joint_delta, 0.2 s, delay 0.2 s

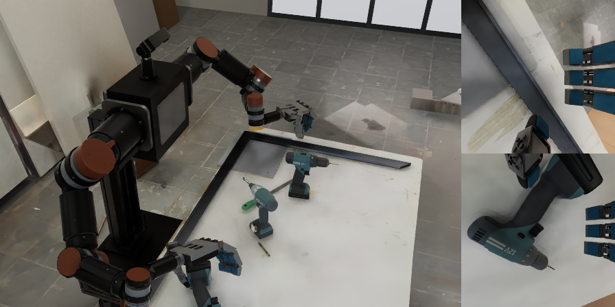R joints 133 -47 65 55 -58 75 -108, 424 -519 86, 24 -27 -93, -81 -59 -4, 102, tips -101 -46 146, -138 -167 143, -111 -185 140, -81 -200 138. L joints -140 -74 -25 92 40 -119 103, 528 466 82, 2 3 -100, 8 100 4, 40, tips -101 63 137, -101 119 137, -74 133 134, -43 141 126. Camera 871 -1475 1294, -28 78 -56, 94 34 0

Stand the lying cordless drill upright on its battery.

R517503529392528550405502t500500500m500500500r500501500 L500500500500500500500502t500500500i500500500m500500500r500499500
